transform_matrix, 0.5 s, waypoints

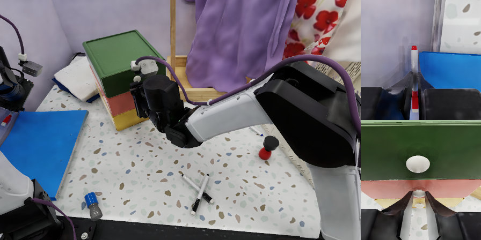R 362 157 129, 82 54 -17, 55 -83 0, 22. L 345 572 60, 50 45 -74, 4 -87 -50, 8. Camera -111 8 568, 66 4 -75, 8 -100 2
right matrix: 0.143 0.552 0.821 0.362 0.094 -0.834 0.544 0.157 0.985 -0.001 -0.171 0.129; gripper: 0.022
left matrix: 0.866 0.042 0.498 0.345 -0.217 -0.866 0.450 0.572 0.450 -0.498 -0.741 0.060; gripper: 0.008

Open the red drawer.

right matrix: 0.140 0.545 0.827 0.329 0.074 -0.838 0.540 0.132 0.987 -0.015 -0.157 0.133; gripper: 0.000
left matrix: 0.866 0.041 0.499 0.345 -0.218 -0.866 0.450 0.572 0.450 -0.498 -0.741 0.060; gripper: 0.000
